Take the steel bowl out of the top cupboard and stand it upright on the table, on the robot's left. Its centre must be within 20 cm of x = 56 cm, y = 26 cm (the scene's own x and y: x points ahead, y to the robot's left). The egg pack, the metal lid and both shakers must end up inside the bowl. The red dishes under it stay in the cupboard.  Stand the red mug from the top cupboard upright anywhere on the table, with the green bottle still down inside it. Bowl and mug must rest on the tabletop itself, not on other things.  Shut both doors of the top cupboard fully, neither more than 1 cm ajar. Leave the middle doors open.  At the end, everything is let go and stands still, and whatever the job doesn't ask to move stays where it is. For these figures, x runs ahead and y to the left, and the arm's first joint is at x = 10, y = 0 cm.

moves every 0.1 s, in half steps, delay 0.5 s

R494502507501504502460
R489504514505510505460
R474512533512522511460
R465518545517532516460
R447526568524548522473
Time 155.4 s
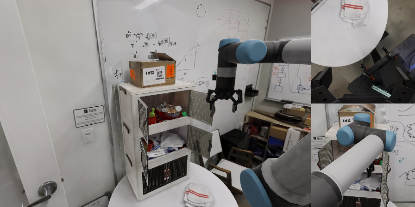C518 R576565411502600497598497480085

R436530580529558527485
R428536590532566530500
R425536591532566532500
R425536591532566532500
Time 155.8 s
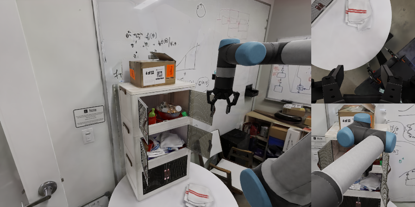C518 R573565415498600503596503472048

R425536591534566532500
R430536588532564530500
R430538588532562530500
R442532575527554527500
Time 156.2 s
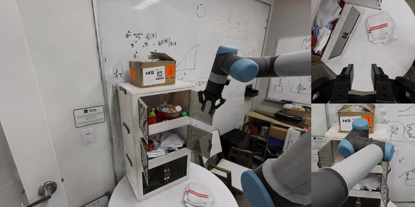C518 R561570430486596525578526443027

R451530560522546521500
R469520538513530513500
R478516526508518508500
R492508508503508505500
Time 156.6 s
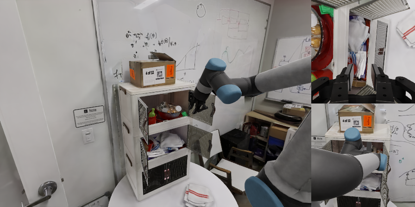C518 R548575447483584552541554426027

R495506503
R499504498
R500504498
R500504498
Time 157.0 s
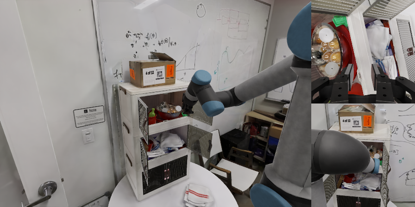C518 R540579458489574566514567427027

R500504498
hold
hold
R496506507
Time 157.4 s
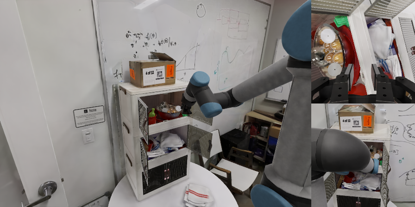C518 R539579459489573567511568428027

R492510515
R483516539
R475522556
R465530580
R460536591
R461534589
R467530579
R479520553
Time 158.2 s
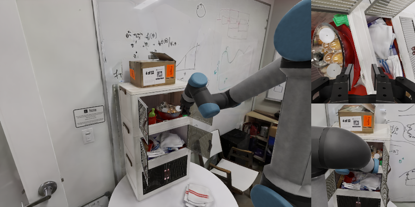C518 R537582463489574567511568427027

R486512536
R494504515
R498502508
hold
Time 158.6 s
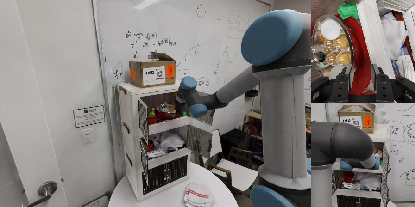C518 R530588478489574567511568427027

hold
R500506510
R498510516
R497522530
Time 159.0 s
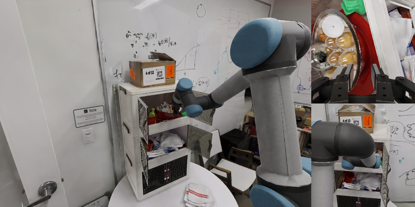C518 R527590484489574567511568427027

R497530538500498500500
R496536544
R495536540
R497528530
R499522522
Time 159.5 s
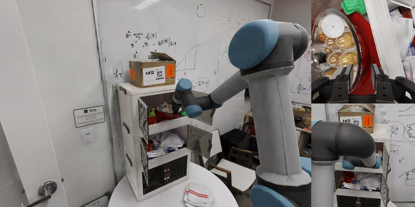C518 R527591485489574567511568427027

R501510515500500500487
R500506510500500500487
R501500506502500500482
R501502504502500500493
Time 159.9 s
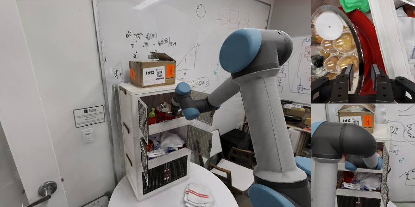C518 R526598492489574567512568427027

R501500502500500500487
R501500502500500500491
R501498502500500500491
R500496502502500500491
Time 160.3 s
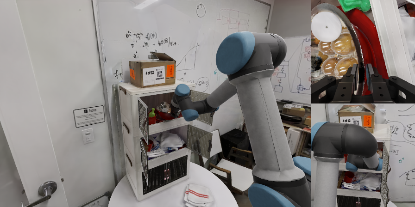C518 R526600494489574567512568427014

hold
hold
hold
hold
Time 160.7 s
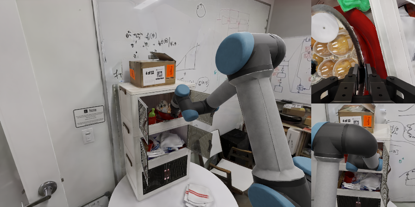C518 R526600494488574567512568427009

R497492495
R496486491502500499491
R491470477509500498491
R487460468513500497491
R482452461515500497491
R482450461515502499491
R487460468510502500491
R491470477508500500491
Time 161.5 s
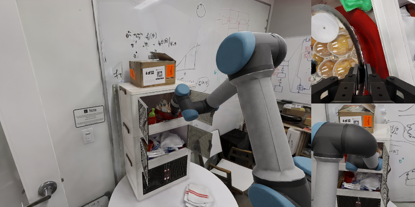C518 R526599494489573568512569428009

R494486488
R497492493
R499496498
hold
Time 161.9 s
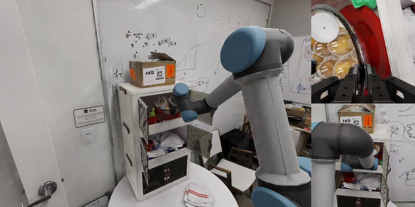C518 R523591488490567574513574434009

hold
hold
hold
hold
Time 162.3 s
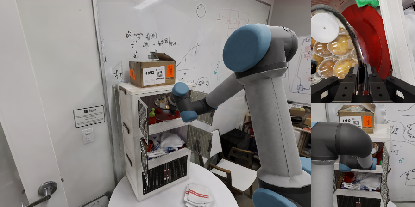C518 R522589486490565575513576436009

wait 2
R502500490
R506500481
R516500459
R524500440
R535500412
R541500397
R543498385
R544498383
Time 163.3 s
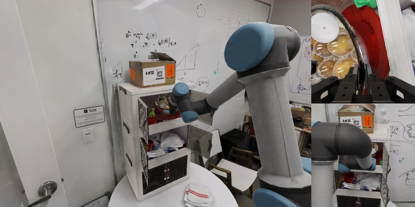C518 R523588483490565575513576436009

R544498381
R547500379
R543510387
R538522392498500500491
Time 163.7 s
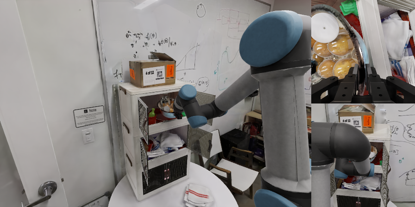C518 R529589467490565575513576436009

R524552415496496499491
R514572431496494499491
R499606461494490499491
R489624475493490496491
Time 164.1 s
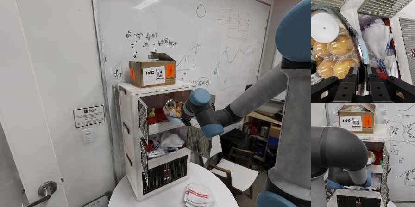C518 R538589446490565575513576436009

R482642488491488496491
R482642488491490496491
R482644488490490498491
R482642488491490496491
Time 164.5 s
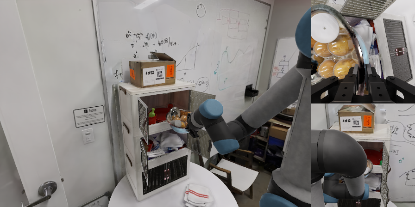C518 R542598430489566574515575435009

R482644490491488496491
R482642490493488496491
R478642487492488498491
R475640484492490498491
